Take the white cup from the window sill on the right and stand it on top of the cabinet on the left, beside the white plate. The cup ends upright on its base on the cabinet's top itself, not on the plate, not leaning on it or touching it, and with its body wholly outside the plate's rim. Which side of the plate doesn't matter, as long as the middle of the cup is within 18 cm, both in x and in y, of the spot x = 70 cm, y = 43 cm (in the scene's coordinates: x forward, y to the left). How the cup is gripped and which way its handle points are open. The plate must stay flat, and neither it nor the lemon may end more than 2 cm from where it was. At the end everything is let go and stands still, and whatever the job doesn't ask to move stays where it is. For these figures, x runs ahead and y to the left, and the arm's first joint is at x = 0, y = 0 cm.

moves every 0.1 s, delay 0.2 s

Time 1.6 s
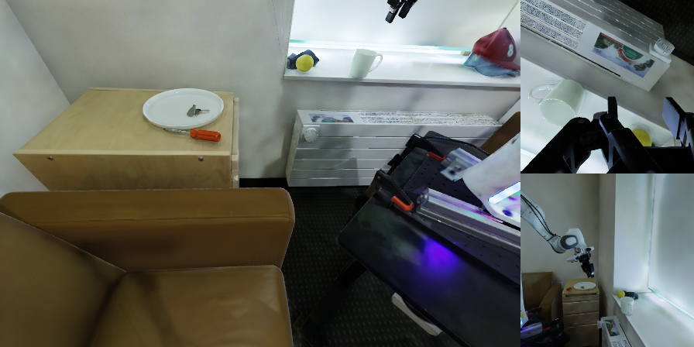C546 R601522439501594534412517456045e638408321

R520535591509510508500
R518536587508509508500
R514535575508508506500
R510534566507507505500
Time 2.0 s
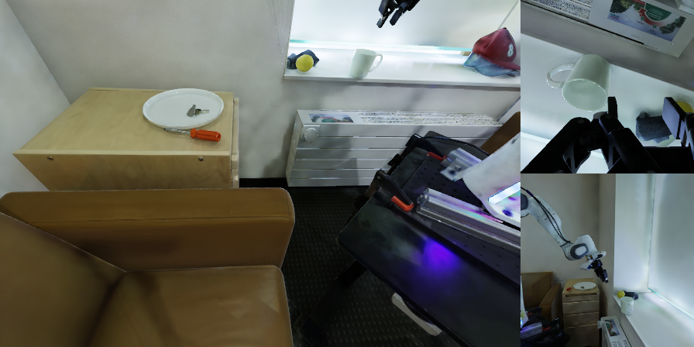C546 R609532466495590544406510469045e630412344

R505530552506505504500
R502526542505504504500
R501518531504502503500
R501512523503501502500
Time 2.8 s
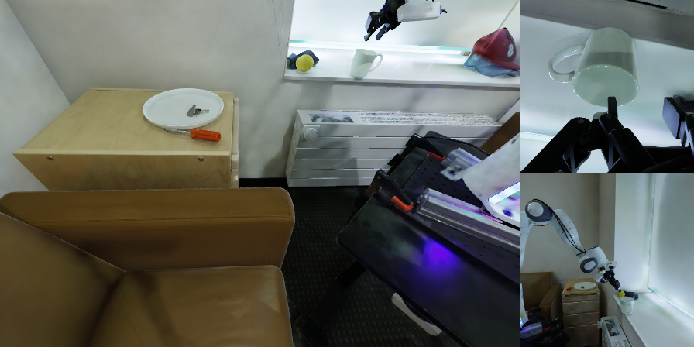C546 R610543481493586550403506476045e625420363

R501499508
R501499507
R501500506
R501500505
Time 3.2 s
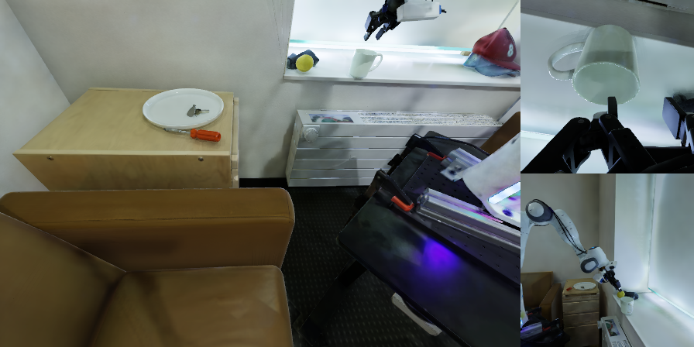C546 R610543482493586550403506476045e626420364

R500501503
hold
hold
hold
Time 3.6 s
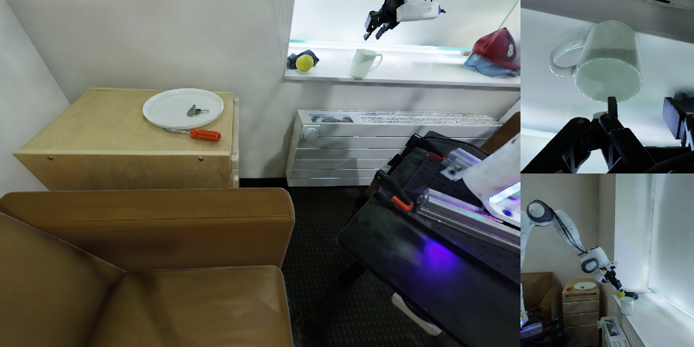C546 R611543483493586551403506476045e626421365

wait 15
R497506500
R494514502
R491527508
R490539515
R491547523500500500500
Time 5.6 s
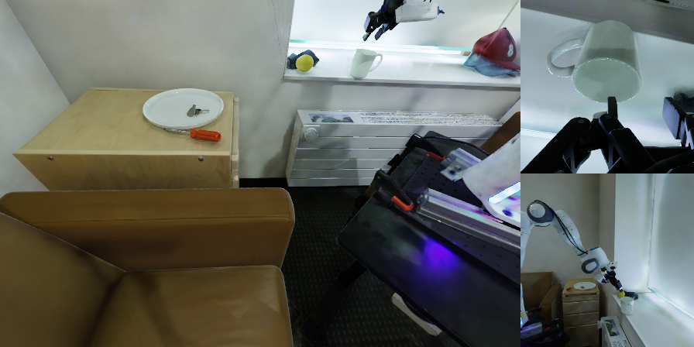C546 R610545483493586551403506475045e625422367

R492550529
R493546530
R495540529
R496527523
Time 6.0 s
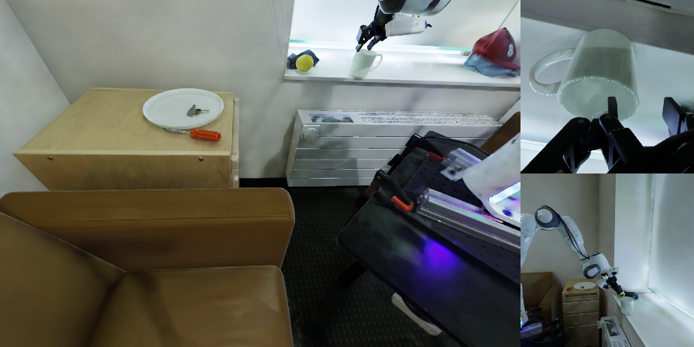C546 R607557487493586550404507474045e623429374

R498516517
R498508512
R499504508
R499503506501500501460
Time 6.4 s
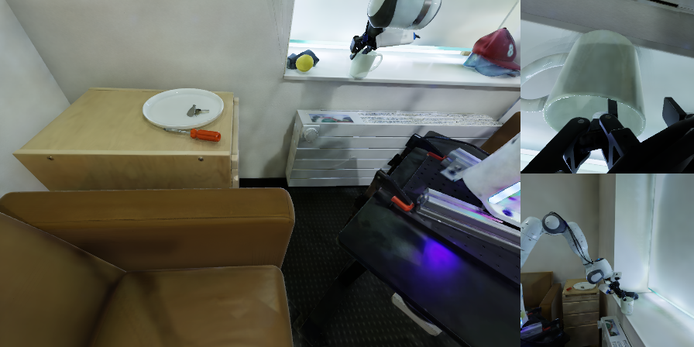C546 R607563492493586550404507474045e622434380

R499503505500500501460
R500504504500500501460
R500504503500500501467
R500503502500500500477
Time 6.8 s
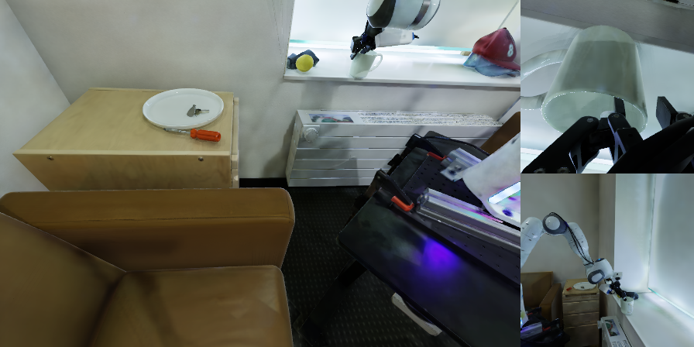C546 R607563493492586551404507475023e622435381

R499501501500500500487
R500501499500500500491
R500501499500500500491
R500501499500500500491
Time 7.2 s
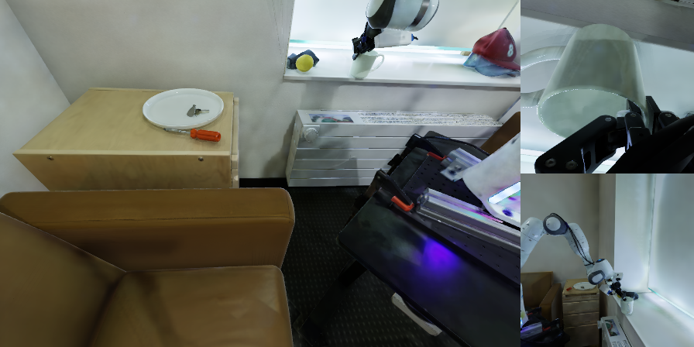C546 R607563493492586551403506475008e623436382

hold
hold
hold
hold
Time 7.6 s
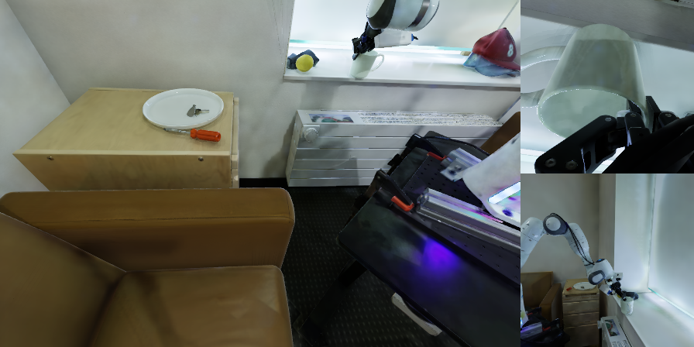C546 R607563493492586551403506475008e623435381

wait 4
R499494499
R499488499
R493474496500498500491
R487461493
R471450484500495500491
R458443474499492500491
R441447461499489499491
R431453451498486499491
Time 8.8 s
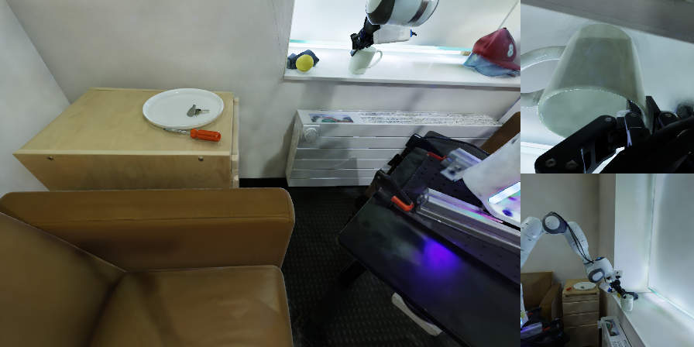C546 R597555492489585552405506470008e620431377

R424464444498485499491
R422473441498484499491
R423480441498484499491
R424484442499483498491
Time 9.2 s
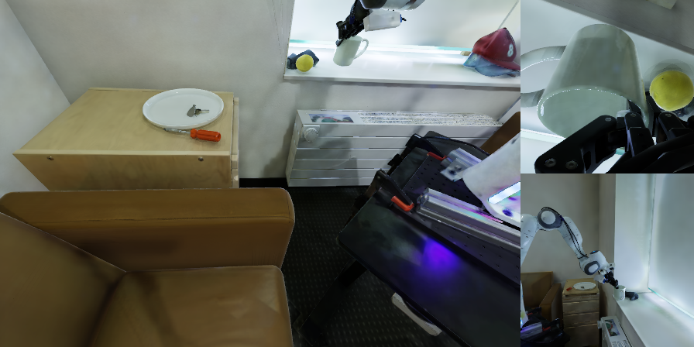C546 R575549480482585549410506457008e615426369

R425485444499483499491
R425485445500483499491
R425484446500483499491
R425484447501483499491
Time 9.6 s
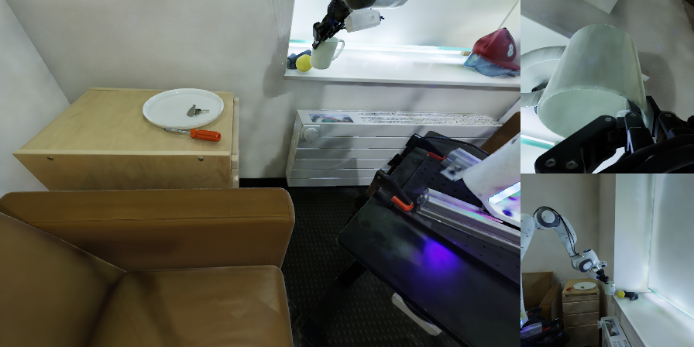C546 R546549462472586543421505439008e608424363

R424484447501483499491
R424485448501484499491
R424485450501484499491
R423487452501484499491
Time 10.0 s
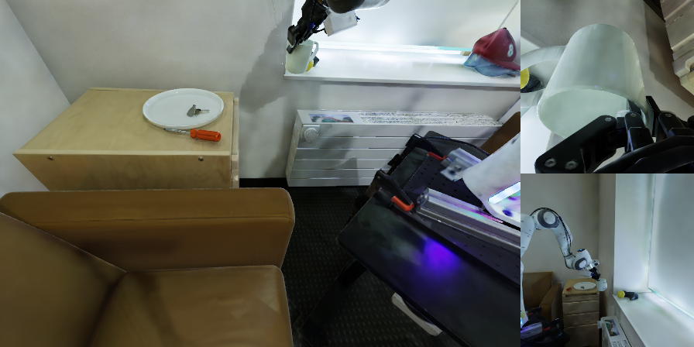C546 R522549444465586538433505426008e601424358

R422489453500484499491
R421491454500485499491
R420491454500485499491
R418492453501485499491
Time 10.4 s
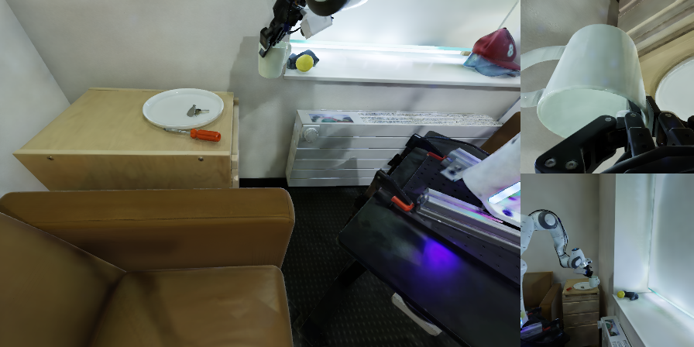C546 R499548427459585531447505416008e593426354

R417492452501485499491
R417492451501486499491
R416491451500486499491
R416491450500487499491
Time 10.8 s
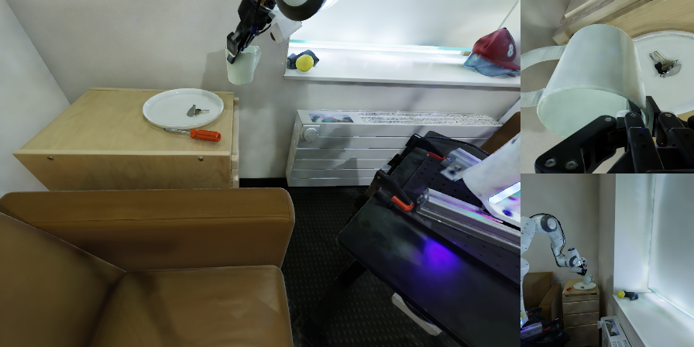C546 R478549412455585526459505409008e586430351

R415490450501487499491
R415491450501487499491
R414496448501488499491
R414500447501488500491
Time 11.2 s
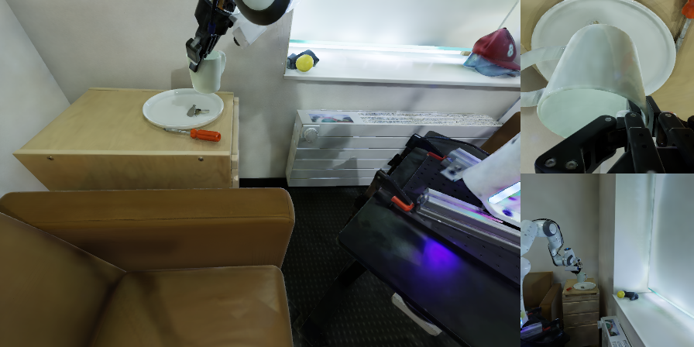C546 R453549392452586518474505404008e575439347

R416507449501489500491
R419512451501490500491
R428517459501492500491
R435520466502493500491
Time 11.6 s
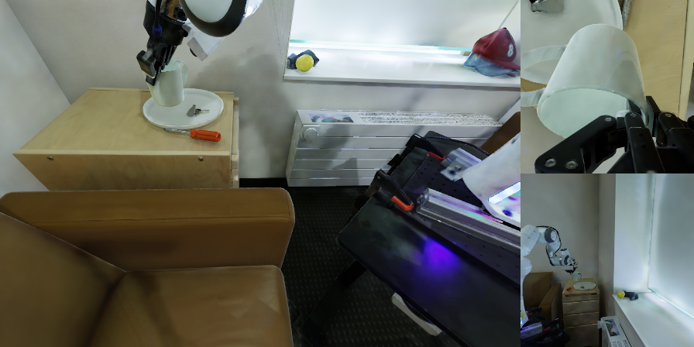C546 R432554375451586512485505401008e565451343

R446518475502494501491
R454515482502495501491
R465508489501497501491
R473501494
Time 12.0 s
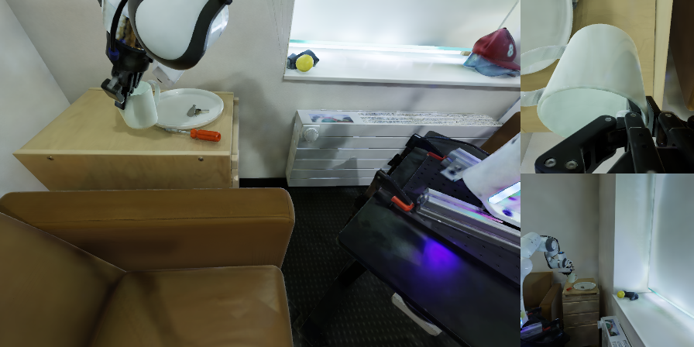C546 R420565366450586509490505401008e558466341

R480493497
R485487498
R488483498
R490482497
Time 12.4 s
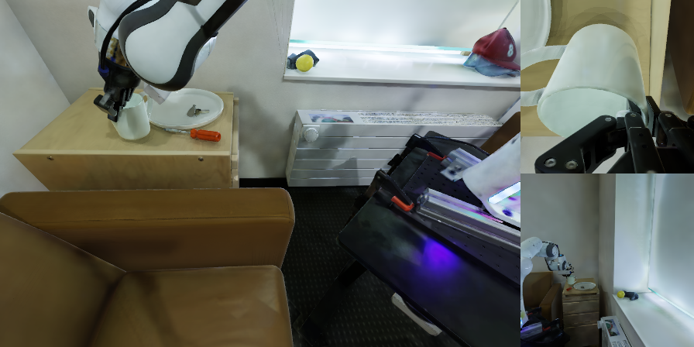C546 R416568365449586509490505401008e555473340

R491482497
R492483496
R493485497
R496490498
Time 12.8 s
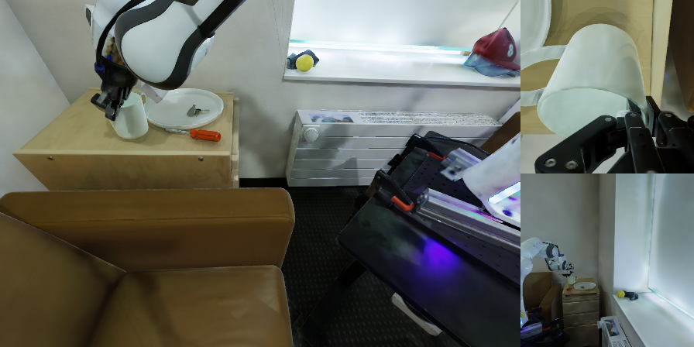C546 R415566365449586509490505401008e555474340

R499496499
hold
R502501501
R502501501
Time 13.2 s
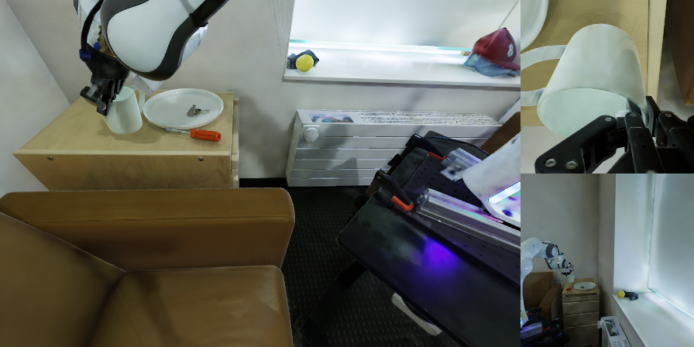C546 R413564364449586509491506401008e555474339

R502506501
R502511501
R502518501
R501522501
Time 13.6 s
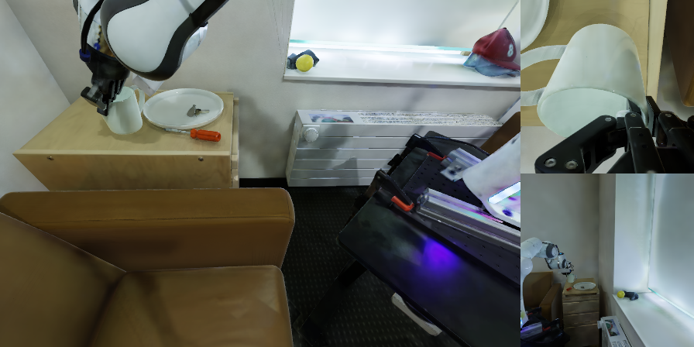C546 R414565364450586509492506401008e555475340

R499522502
R497519503
R495514503
R494510503501500503491
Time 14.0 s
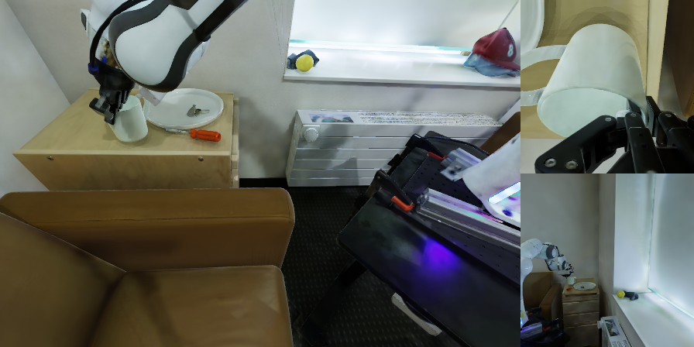C546 R415571364452587509492506400008e555477340

R494507503
R496507502
R496507502
R497507502
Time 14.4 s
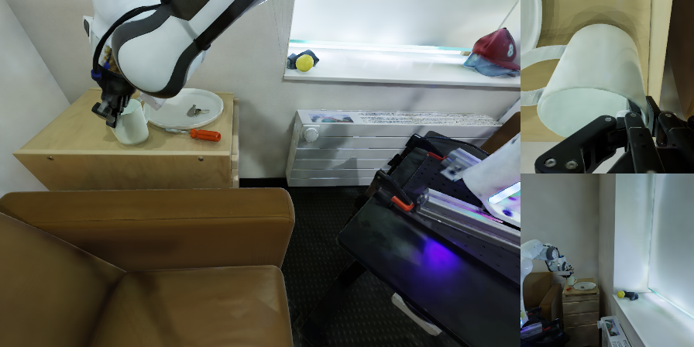C546 R414572364451587509492506400008e554479340

R497507502
R498507501
R498507501
R498507501
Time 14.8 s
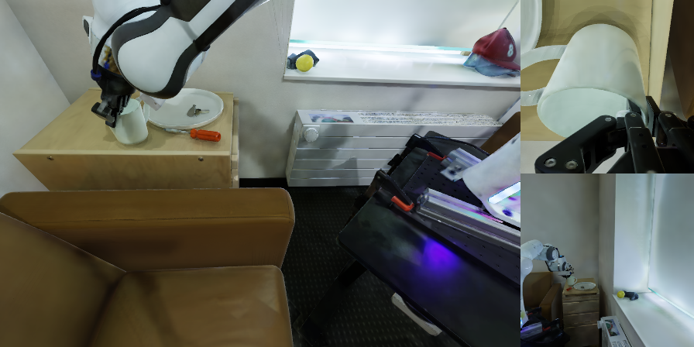C546 R414572364451586509492506400008e554479340

R499507501
R500507500
R500505500500500501540
R500503500500500500540
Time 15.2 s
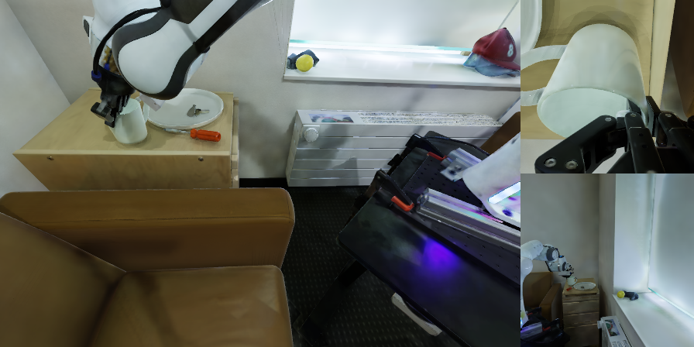C546 R413572365450586509492506400008e554480340

R501501500500500500540
R500497500500500500533
R503488499500500500524
R507481498500500500515
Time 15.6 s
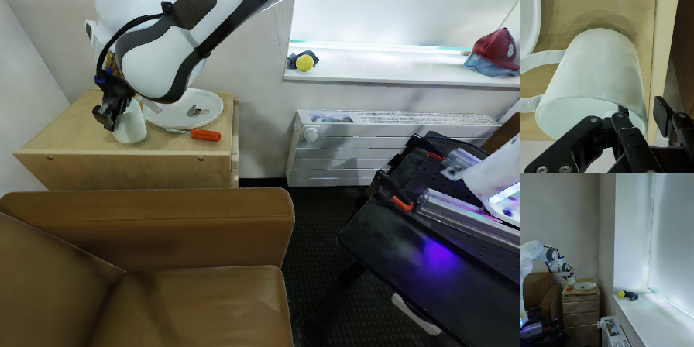C546 R414573365450586509492506401037e554480340

R516468496500500500538
R526457495500500499532
R536449493499501498531
R543444492499501497521
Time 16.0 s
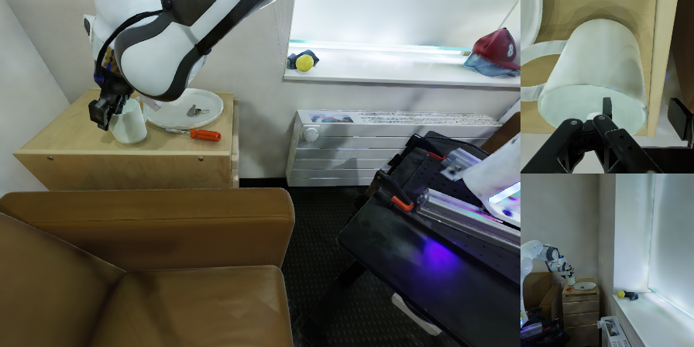C546 R413569365447584510492507401063e555476340

R544451492499501496512
R543460492498502496500
R537475493498502496500
R530487494498502496500
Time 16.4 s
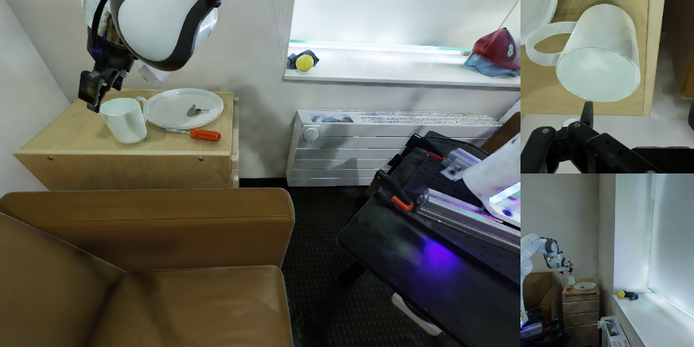C546 R419554364447584510493508401084e559462339

R524495495498502497500
R520497496498502498500
R517497497498502498500
R515495497498502498500
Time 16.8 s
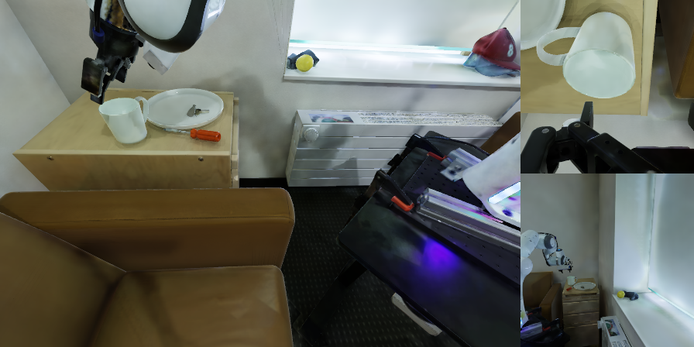C546 R422553363448585510493507401084e561455339

R514495497
R512498496
R510504496
R507507496
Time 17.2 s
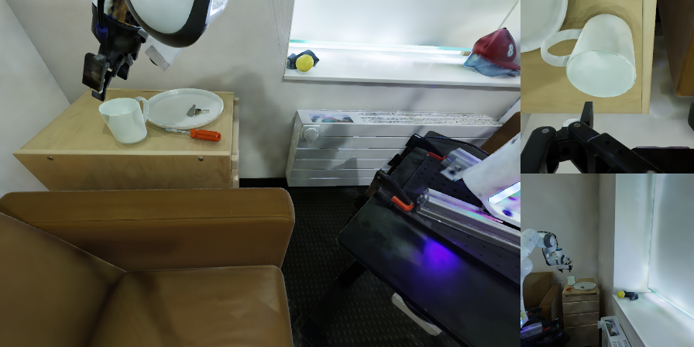C546 R424550363448585510492507401084e562453339

R504507497
R500505499
R498502500
R497500501
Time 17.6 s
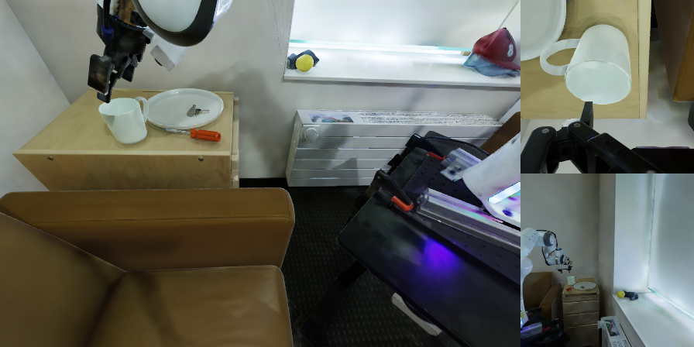C546 R426551362450586509492506401084e563452339

R497500501
R497500501
R497500501
R497500501
R497500501
R497500501
R497501501
R498502500
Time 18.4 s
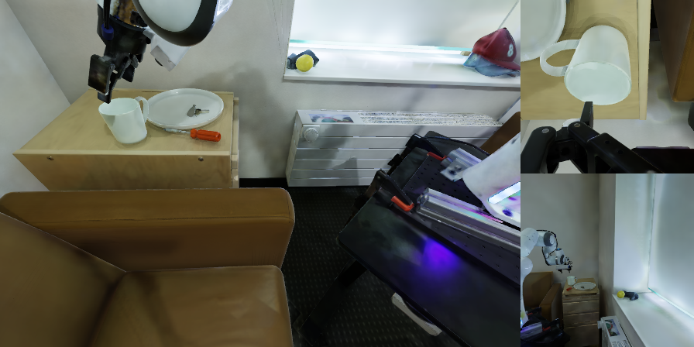C546 R426551362450586509492506401084e563452339

R498502500
R498502500
R499502500
hold
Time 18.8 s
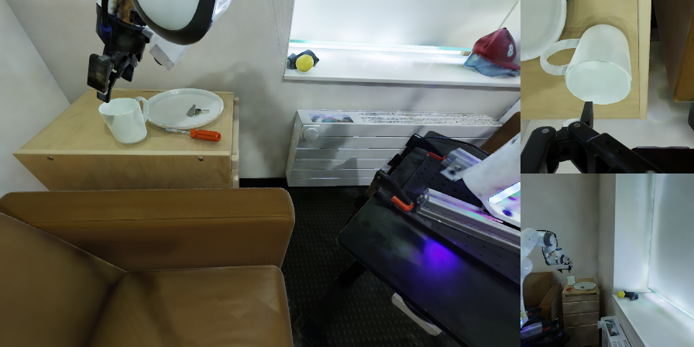C546 R426551362450586509492506401084e563452339

hold
hold
hold
hold
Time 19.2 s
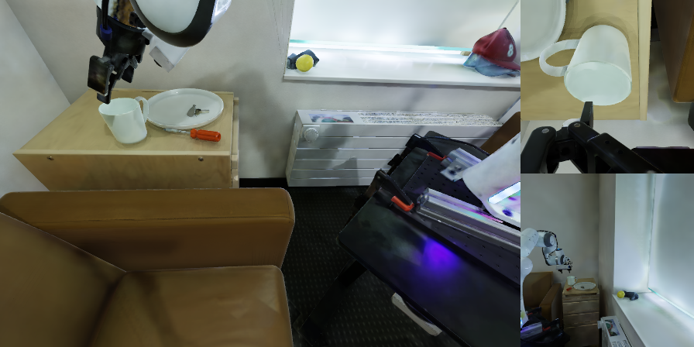C546 R426552362450586509492506401084e562452339

hold
hold
hold
hold
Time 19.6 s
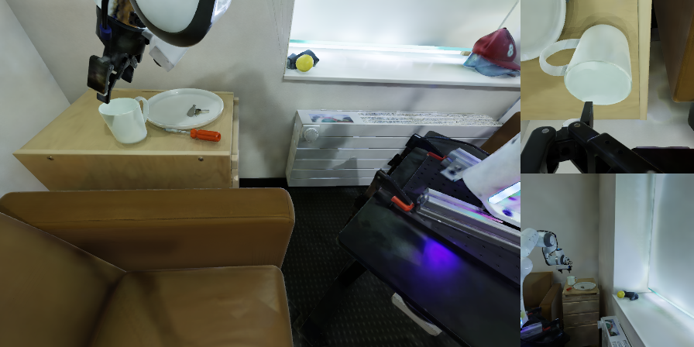C546 R425552362450586509492506401084e562452339

hold
hold
hold
hold
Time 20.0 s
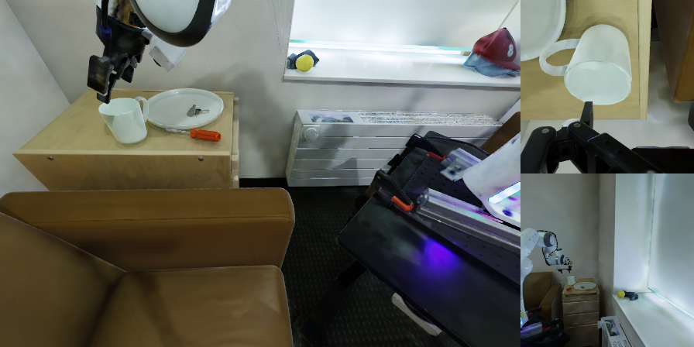C546 R425552362450586509492506401084e562452339

hold
hold
hold
hold
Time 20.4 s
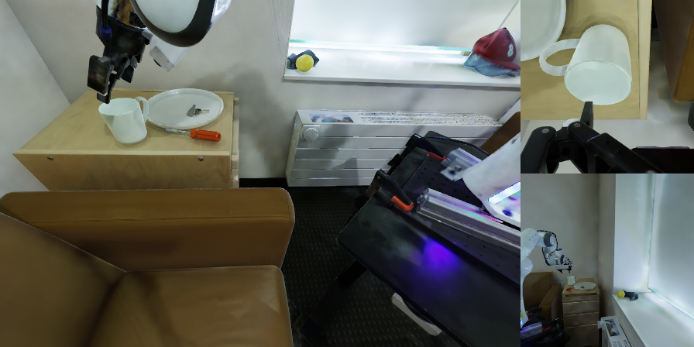C546 R425552362450586509492506401084e562452339

done
